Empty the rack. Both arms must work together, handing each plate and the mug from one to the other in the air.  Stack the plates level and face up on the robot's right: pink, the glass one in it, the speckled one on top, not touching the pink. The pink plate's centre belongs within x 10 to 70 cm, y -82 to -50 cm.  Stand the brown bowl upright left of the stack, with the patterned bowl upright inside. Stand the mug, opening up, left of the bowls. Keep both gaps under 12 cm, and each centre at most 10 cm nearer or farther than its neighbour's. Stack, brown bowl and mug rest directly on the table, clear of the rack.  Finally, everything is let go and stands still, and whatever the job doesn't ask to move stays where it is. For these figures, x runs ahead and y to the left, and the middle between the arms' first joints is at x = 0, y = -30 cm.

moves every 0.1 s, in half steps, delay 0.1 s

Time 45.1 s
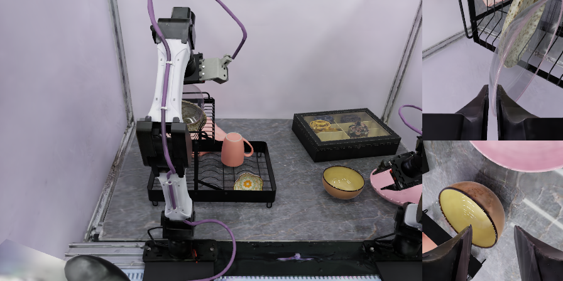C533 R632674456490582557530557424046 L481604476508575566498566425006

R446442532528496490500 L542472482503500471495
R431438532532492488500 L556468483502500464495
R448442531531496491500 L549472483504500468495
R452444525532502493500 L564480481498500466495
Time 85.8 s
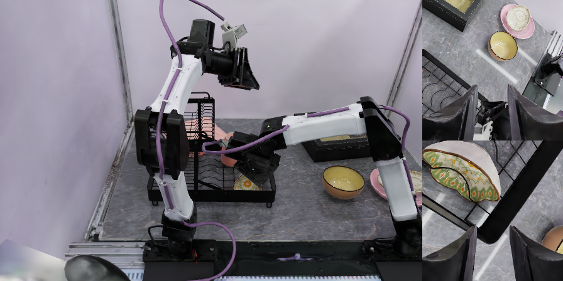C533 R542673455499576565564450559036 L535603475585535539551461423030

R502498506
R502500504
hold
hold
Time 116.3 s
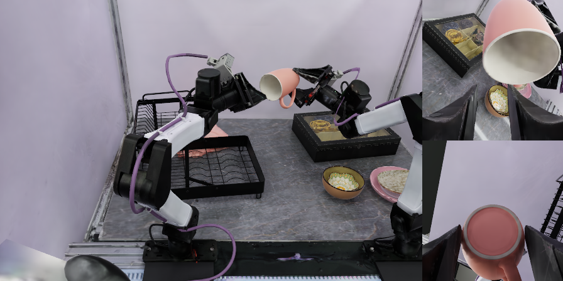C533 R564606496424459551472591531069 L539613481574498568556445437030

hold
L506496519501498497500
L512492538503496492500
L523488549503496492500
L529476548505496491500
L528460536509498492500
R497498497 L529446527514498492500
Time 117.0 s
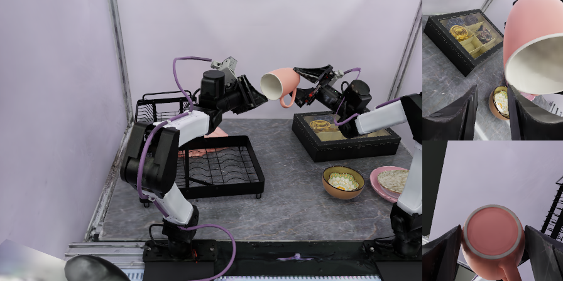C533 R564606497425459552472591531069 L542619488572502569557443441030

R496500495 L520442516516500491500
R494502496 L513438505518500490500
R494504496 L507438501519500490470
R493506494 L506436499519500490470
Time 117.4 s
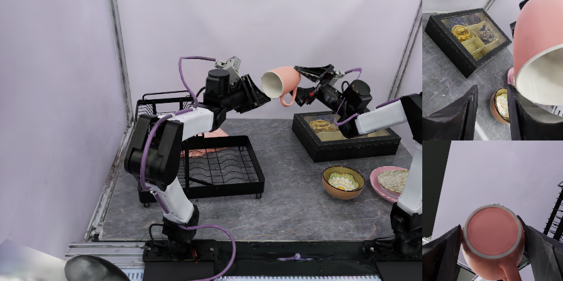C533 R565605497426458552471590531069 L545620490572503569558442442024

R494504496 L504440500518500490482
R502502504 L503450501514500492500
R507500510498506501490 L502462499510500493500
R507500510498506501490 L504478498505502496500
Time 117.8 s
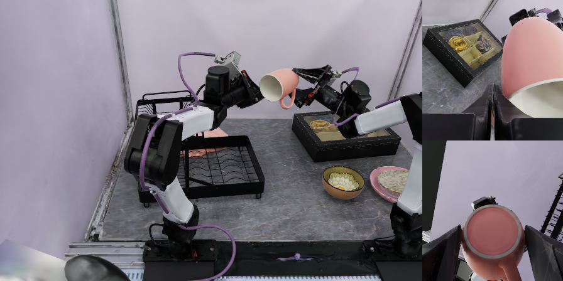C533 R563606495423459549471591531069 L545615491571498570557444440000

R507500510498506501490 L503480497505502496500
R506500508 L505482496505504496500
R504502509 L505486496
R504504509 L505490496
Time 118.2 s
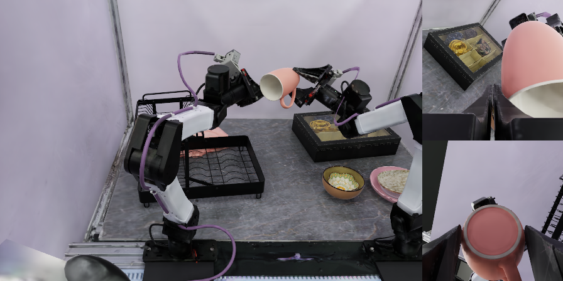C533 R564605495423458549471590531069 L544613491571496570557445439000

R502506510497504499516 L504494494
R501508508497504499516 L504494494
R501508508497502499515 L504496494
R498506501 L499508498
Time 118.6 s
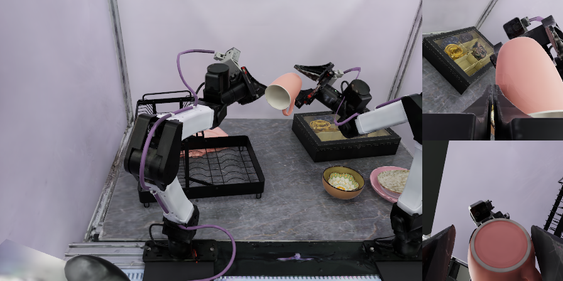C533 R564605496425459552472591531084 L545610491572492569554445436000

R498504494 L495524504493496505500
R495504493 L493528505492496506500
R495504493 L493528505492496506500
R515508500 L493528505492496506500
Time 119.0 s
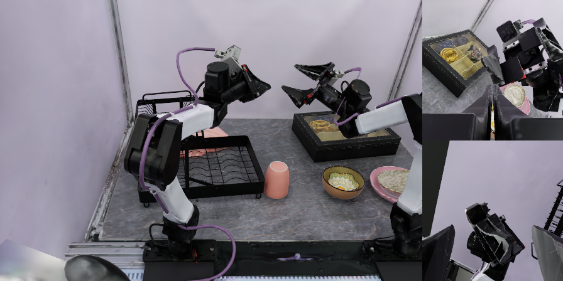C533 R564605496426458552472590532084 L546608490573490568553446435000

R536514508 L493526505492496506500
R558518519500494496500 L495522504493496505500
R575526527502494495500 L497518503495498504500
R557532547508484488500 L502524499492498508500
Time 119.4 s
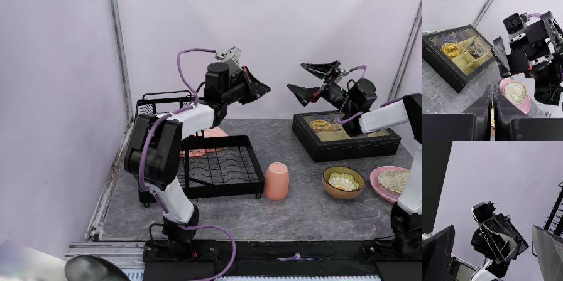C533 R571604498425457551471590534084 L546611490573494568554444437000

R535534566512476482500 L506532493487498514500
R509526557512476482500 L508530492487498514500
R502520556509478485500 L512534488484498520500
R498516557505482487500 L514528487485498522500
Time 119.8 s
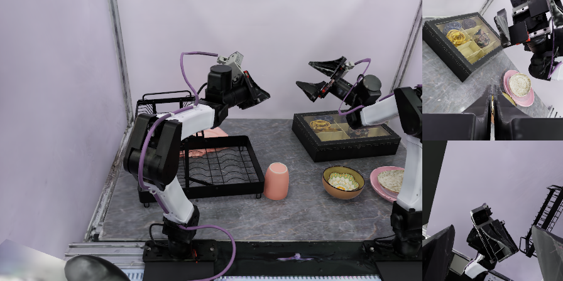C533 R578607508420459543474589537084 L546617489573503569558443442000

R501514569504486489500 L514520487485498522500
R505524557499492492500 L518526486481498526500
R503530533491496495500 L520542485475498533500
R500526515489496496500 L523558483468498538500
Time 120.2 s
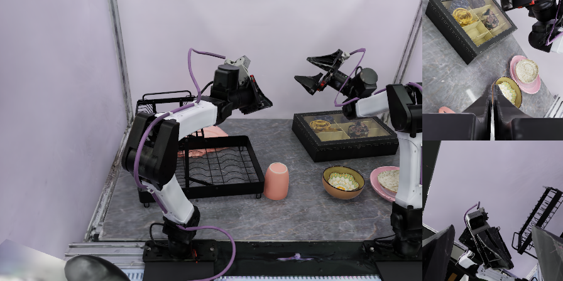C533 R578606516416459535475587542084 L549622486571518568564444447000

R499520513490498498500 L522572484463496542500
R499518513492500497500 L519576483462496543500
R500518515493500499500 L516574482462496543500
R500518515493500499500 L516572482463496542500
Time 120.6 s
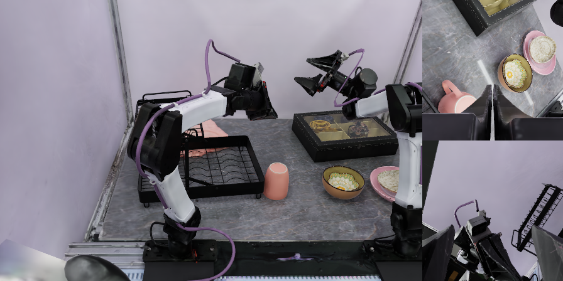C533 R578607515415460535475588541084 L553632483566542562574448457000

R502516514493500499500 L514570481463496542500
R502512510493500499500 L515570478463496542500
R502504506 L514568477463496542500
L514566477461494541500
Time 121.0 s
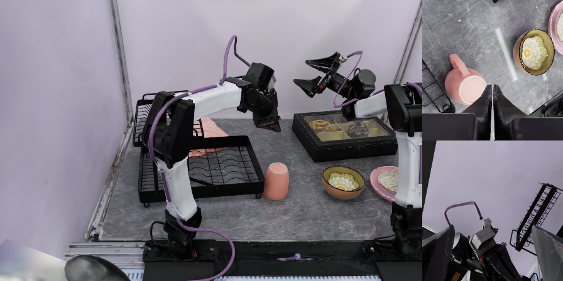C533 R578609517415462536476589538084 L557643481554565553584458465000

L511566476461494541500
L511566476461492541500
L508566473461492541500
L507566471461494541500
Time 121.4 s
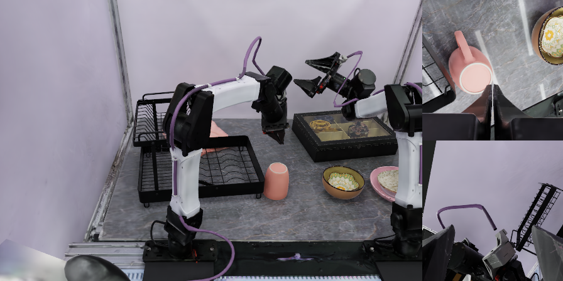C533 R578609517415462536476589538084 L560654478539583539591470473000

L505564472461494541500
L501544476471494530500
L499540477472494527500
L496532476474494526500
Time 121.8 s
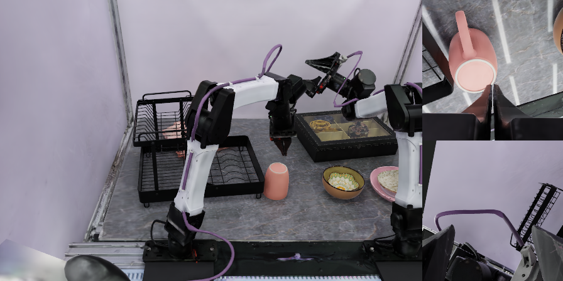C533 R578609517415462536476589538084 L562663475523594524596482477000

L503530481476494525500
L502528484481496521500
L494528481482496519500
L493520483484496518500
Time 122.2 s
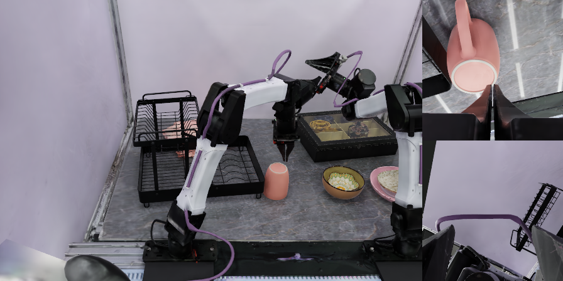C533 R578609517415462536476589538084 L563668474513598515597490480000

L497516488485496515500
L501520491485496515500
L498524486484496518500
L498522486484496518500
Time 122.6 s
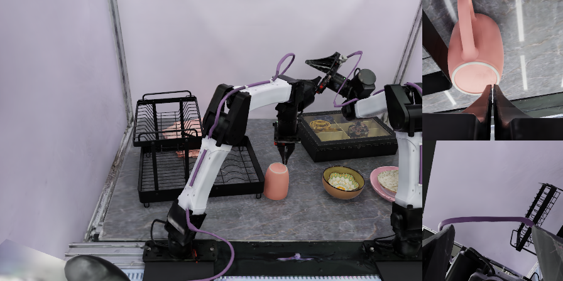C533 R578609517415462536476589538084 L563671473508599510598494481000

L498516486487498514500
L496510486491498510500
L494504485492498508500
L497500488495498504500
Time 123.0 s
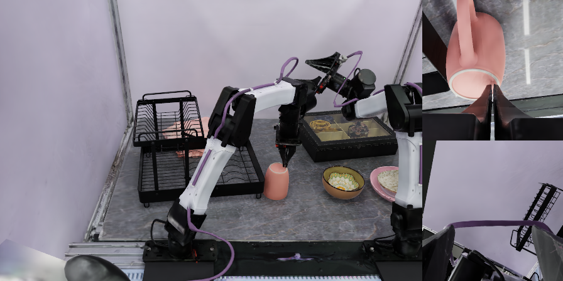C533 R578609517415462536476589538084 L563673473503600506598498481000

L498500490495498504500
L500500489495498504500
L501500491
L501502493
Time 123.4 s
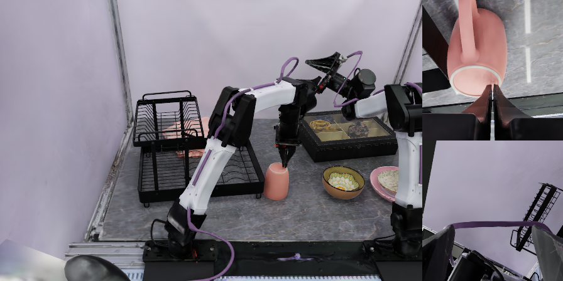C533 R578609517415462536476589538084 L562673472502600505598499482000

L500504496
L499504498
hold
hold
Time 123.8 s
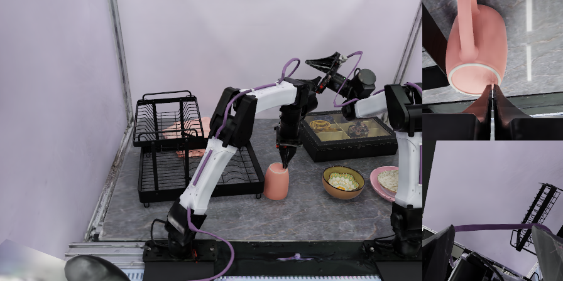C533 R578609517415462536476589538084 L562673472500600504598500482000

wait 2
L501476502
L501454502
L502448504498500486530
L496456500495500474530
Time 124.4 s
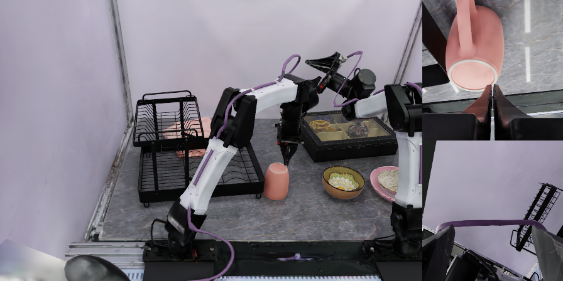C533 R578609517415462536476589538084 L564669473502600505598499482002

L488470498489500463525
L488458507492500451500
L498444527497500438500
L507440532502502434500
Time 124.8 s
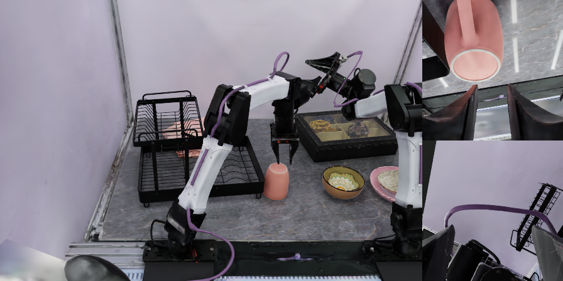C533 R578609517415462536476589538084 L561668471513599497598487486030

L514444533501504432500
L516450532501506432500
R496516485505504491500 L515448535501506432500
R491532469511508485500 L511444537501506432500
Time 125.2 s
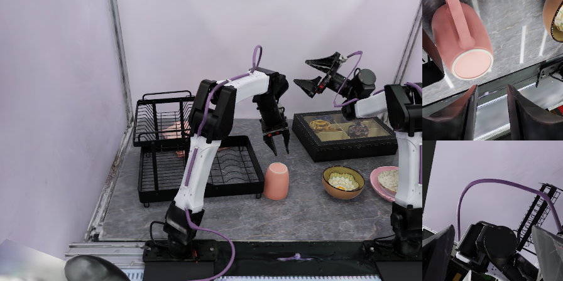C533 R578609517415462536476589538084 L560663476539592495592461491030

R485554450515512474500 L511438537503506431500
R480570437517516464500 L512436532506508432500
R481564450514514468500 L511442521507508445500
R476572449517514464500 L510440519509508444500
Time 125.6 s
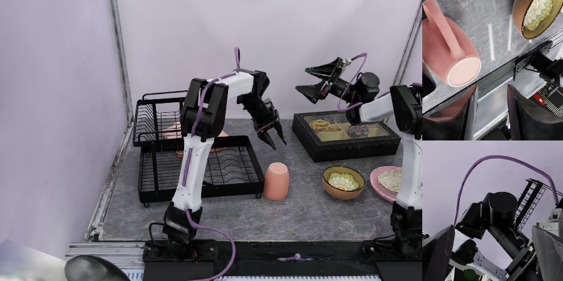C533 R578614511414468539488588546084 L560659482560579493579439496030

R471584447517514462500 L508436523509508444500
R473588453509514466500 L504442520508506449500
R474586450511516465500 L499438524508506449500
R478586453515518463500 L501438522508506447500
